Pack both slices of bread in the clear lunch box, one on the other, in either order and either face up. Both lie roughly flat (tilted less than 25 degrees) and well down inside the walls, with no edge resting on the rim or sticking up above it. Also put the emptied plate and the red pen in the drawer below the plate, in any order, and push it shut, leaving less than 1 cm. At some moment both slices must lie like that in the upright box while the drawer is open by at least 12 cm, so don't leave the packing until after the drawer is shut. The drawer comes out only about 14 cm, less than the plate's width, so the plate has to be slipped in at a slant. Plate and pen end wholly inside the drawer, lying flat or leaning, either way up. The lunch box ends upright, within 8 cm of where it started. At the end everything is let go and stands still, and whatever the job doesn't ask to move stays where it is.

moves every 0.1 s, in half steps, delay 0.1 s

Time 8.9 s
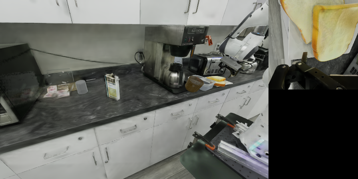C529 R689589467507591541457465583088e645462360

R510506505
R508506504
R503504503
hold
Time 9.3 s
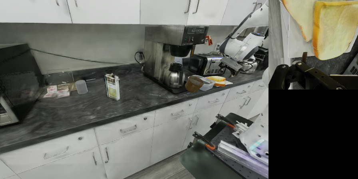C529 R690589467507591541456466583088e646462361

hold
hold
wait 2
R500516506
R501534515
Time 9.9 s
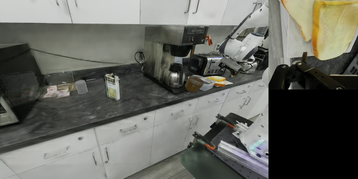C529 R691590468507591541456466583088e646463362

R501552523500500500495
R506562530498500501495
R507558527497500499495
R506548525
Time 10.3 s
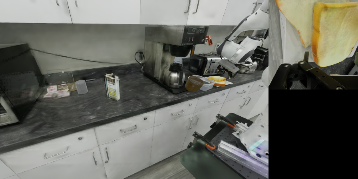C529 R690594469507591542456465583083e647465365

R505538522
R502530518
R503520514502500499485
R501512508502500499485
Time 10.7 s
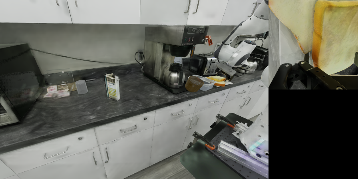C529 R690602472507591541456466583080e648469371

R504500494502500499469
R509494482500498500478
R510486480500498500472
R507480477498498501481
